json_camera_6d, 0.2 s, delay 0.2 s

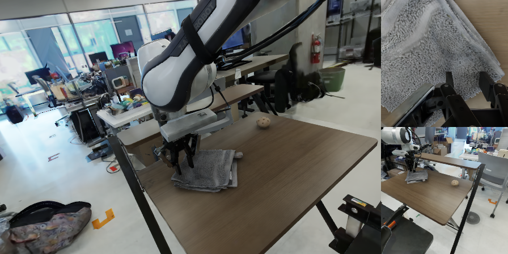R -17 119 581, 21 90 40, -83 37 -41, 40. Camera 381, -20 -89 -40
{"arm": {"position": [-0.017, 0.119, 0.581], "rotation": [0.514, 0.244, -0.822, -0.832, 0.373, -0.410], "gripper": 0.040}}

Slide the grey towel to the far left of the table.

{"arm": {"position": [-0.018, 0.127, 0.592], "rotation": [0.512, 0.252, -0.822, -0.834, 0.375, -0.405], "gripper": 0.040}}
